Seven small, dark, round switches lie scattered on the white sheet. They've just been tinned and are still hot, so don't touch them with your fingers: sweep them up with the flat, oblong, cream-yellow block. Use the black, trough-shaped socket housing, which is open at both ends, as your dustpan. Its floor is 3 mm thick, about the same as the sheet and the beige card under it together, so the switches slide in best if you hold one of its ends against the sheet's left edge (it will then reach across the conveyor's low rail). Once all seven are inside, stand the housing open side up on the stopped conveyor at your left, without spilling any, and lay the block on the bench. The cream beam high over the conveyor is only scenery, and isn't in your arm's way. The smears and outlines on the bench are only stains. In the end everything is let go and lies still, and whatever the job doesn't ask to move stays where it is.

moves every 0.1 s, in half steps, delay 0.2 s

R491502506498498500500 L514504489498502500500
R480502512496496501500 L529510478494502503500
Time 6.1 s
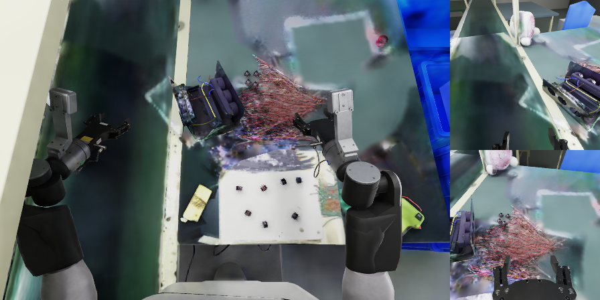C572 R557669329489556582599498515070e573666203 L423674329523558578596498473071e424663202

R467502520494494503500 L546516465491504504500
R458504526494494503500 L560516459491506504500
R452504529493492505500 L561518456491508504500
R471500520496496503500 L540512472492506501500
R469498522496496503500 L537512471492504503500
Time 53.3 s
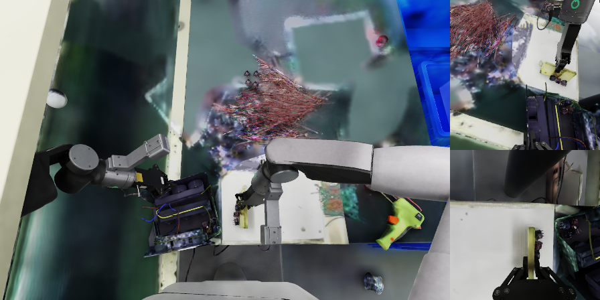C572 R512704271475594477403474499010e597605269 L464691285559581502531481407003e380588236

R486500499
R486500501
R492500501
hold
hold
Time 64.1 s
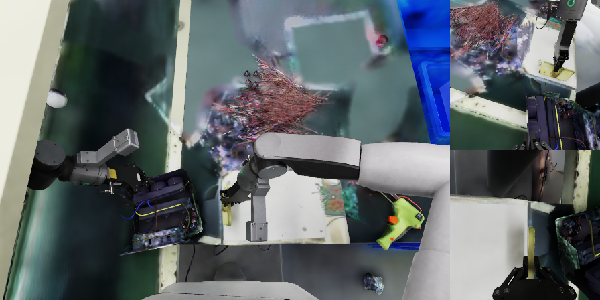C572 R500700273466591477407464498010e593608271 L448687286561579502529480407003e377590223

R469502508500500512491 L443500502
R463500509499500516491 L436500497
R469500508498500513491 L443502500
R469502508498502513491 L443502500500498498498
R461500509499502516491 L435502500
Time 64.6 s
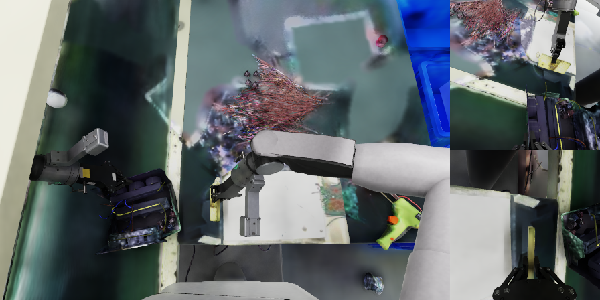C572 R492700276455586477412453499010e592611271 L433687287561579502530480407003e375593216

R471502507500500512491 L443504500
R473504507500500510491 L451504499
R470504505498500513491 L455506496
R474506505498500511491 L457508498
R484504503499500506491 L473506495
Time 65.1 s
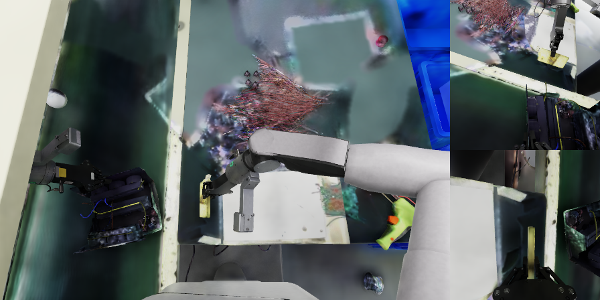C572 R484700279445581478417444499010e590615271 L419687287562579503530480407003e375594214

R484510501499500506491e497522494 L483512495
R484516501499500508491e495526493 L489516494
R485518497498502509491 L488518492
R487512498 L491516494
R489512498499500504491 L497516494
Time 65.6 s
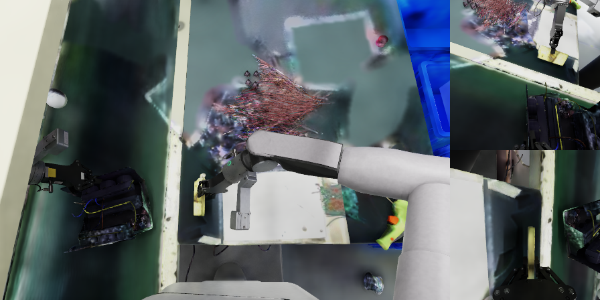C572 R480703280440577478421438500010e589619270 L412689288562579503530480407003e375593217

R491512498 L501516494
R493514497 L502516491
R493512497499500504491 L501514492
R495508497 L501508494
R497504496 L501506494e502494510
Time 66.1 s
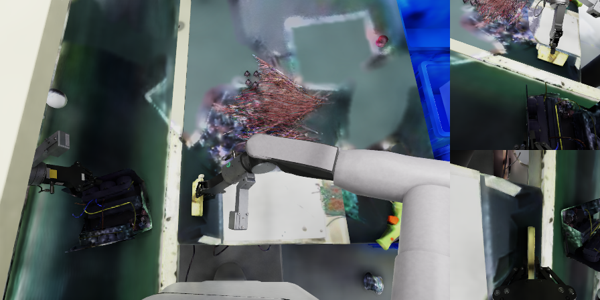C572 R479706280438575478423436500010e587621270 L411692288562579503530480407003e376592220

L501506494
L501504492
L501504492
L501504494
L501504494
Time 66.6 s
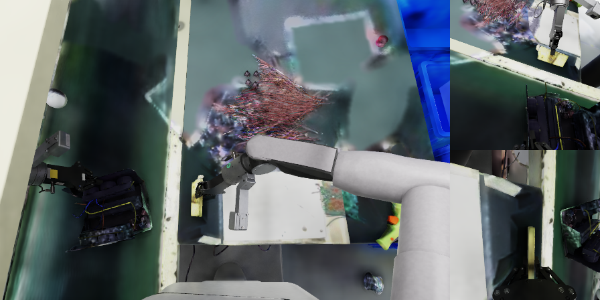C572 R479707280437575478424436500010e587622270 L411693288562578503530480407003e376592221

L501504494
L501504494
L501504494
L501502496
L499502496
L499502496
L499502496
L499502496
L499502496
L499502496
L499502496
L499502496
L499502496
R502500500500500500514 L499502496500500498528
R502500500500500500513 L499502496500500498528
R500500500500500500510 L500500500500500500521
L501496506
L501496506
L499498504
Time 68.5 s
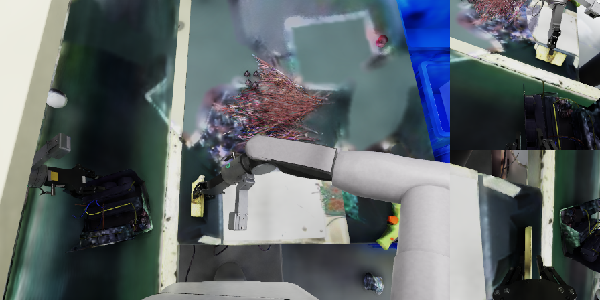C572 R478707279437574478424435500021e587622270 L411694286562578502530479407029e376592221

L499498504
R505496503 L498494502
R509490504 L496490501
R520478509 L490476500
R526468511 L484464501
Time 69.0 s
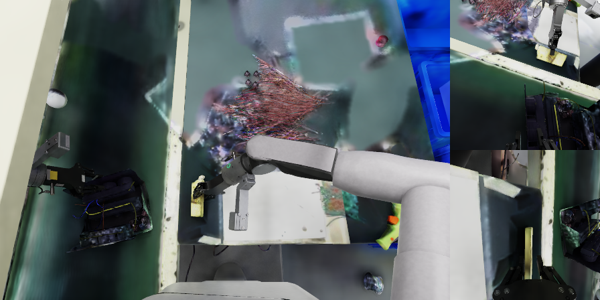C572 R479706279437574477424435501021e588622269 L411693287562578503530479407030e376592220

R529458515 L485452505
R527450515 L487446504
R528436517 L491438508
R528424517 L495432507
R523430516 L499442508
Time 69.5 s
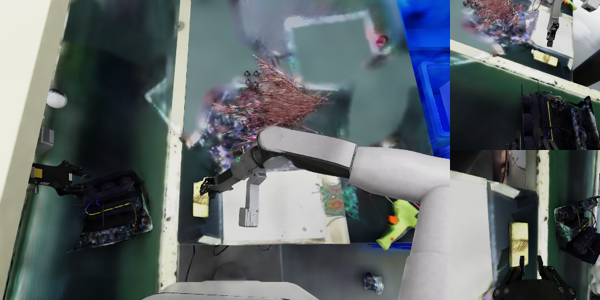C572 R485697281437574477424435501021e594616268 L407683286562579501530478407030e375595212

R519440515 L501456508
R512468508 L502482498
R503488508 L501500492
L501504492
L501502496
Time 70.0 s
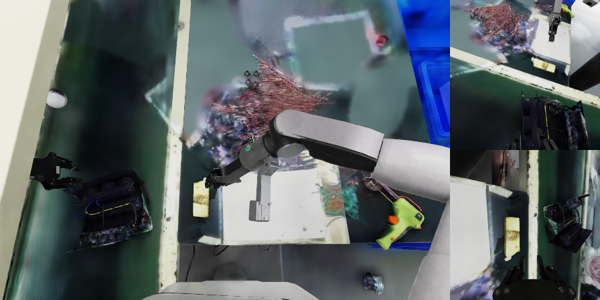C572 R489684283437574477424435501021e599609267 L407672288562578504530480407030e375597207

hold
hold
hold
hold
hold
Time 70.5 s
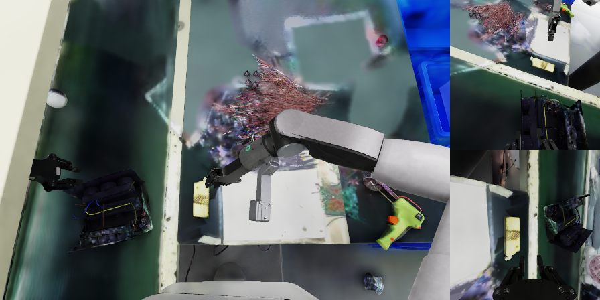C572 R489684283437574478424435501021e599609267 L406672287562578503530479407030e375597207

hold
hold
hold
hold
hold
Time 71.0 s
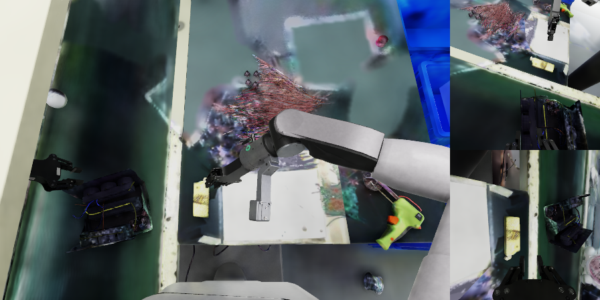C572 R489684283437574478424435501021e599609267 L407672287562578503530479407030e375597207

hold
hold
hold
hold
hold
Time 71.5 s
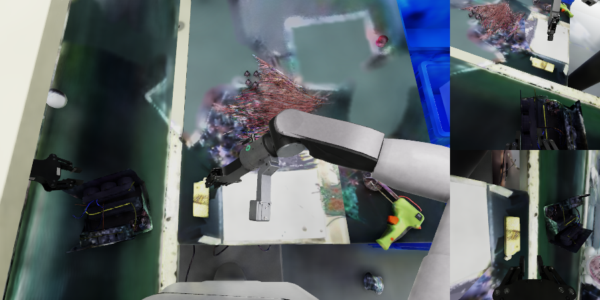C572 R489684283437574478424435501021e599609267 L407672287562578503530479407030e375597207

done
